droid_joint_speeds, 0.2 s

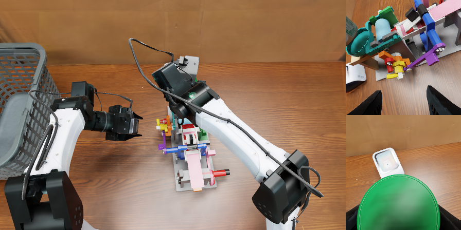R joints 38 115 109 -46 34 36, 468 -5 247, 76 -12 -64, -18 -98 -2, 67. L joints 6 100 78 -61 53 107, 349 147 194, 15 -79 -60, -93 9 -36, 48. Camera 20 36 866, 48 0 -88, -2 -100 -1

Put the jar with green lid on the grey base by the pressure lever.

[0.00, -0.01, -0.12, 0.09, 0.00, 0.00, 0.42, 0.00, 0.00, 0.00, 0.00, 0.00, 0.00, 0.51]
